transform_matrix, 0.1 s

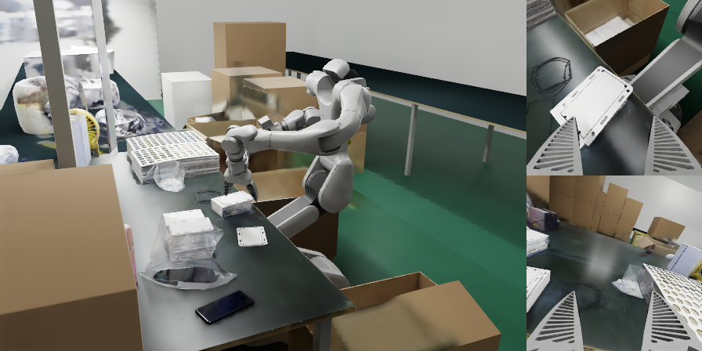R 361 -271 185, 93 -3 -36, 9 -94 32, 119. L 437 55 87, -21 -45 -87, -82 56 -9, 119. Camera 955 1751 825, -32 -88 -34, -94 34 0
right matrix: 0.355 0.089 0.931 0.361 0.327 -0.945 -0.034 -0.271 0.876 0.316 -0.364 0.185; gripper: 0.119
left matrix: -0.533 -0.820 -0.209 0.437 -0.693 0.565 -0.448 0.055 0.485 -0.093 -0.869 0.087; gripper: 0.119

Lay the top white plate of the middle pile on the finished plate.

left matrix: -0.755 -0.597 -0.271 0.453 -0.528 0.798 -0.290 0.029 0.389 -0.076 -0.918 0.103; gripper: 0.120
